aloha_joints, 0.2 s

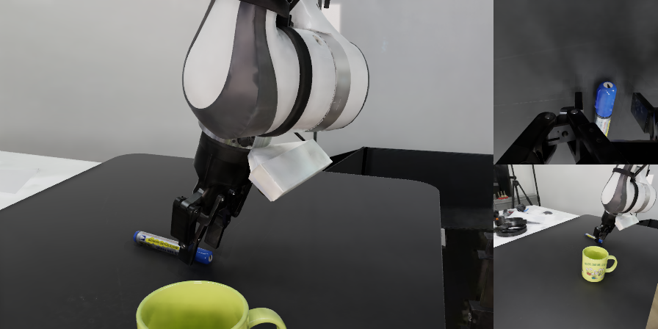R joints -33 37 10 -133 8 188 -22, 525 -218 21, 30 -5 -95, 19 98 1, 53. Camera 264 328 316, 32 -90 -29, -94 -34 0
[-0.580, 0.654, 0.182, -2.323, 0.136, 3.286, -0.390, 0.60]

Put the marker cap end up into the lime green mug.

[-0.570, 0.667, 0.173, -2.313, 0.134, 3.292, -0.396, 0.60]
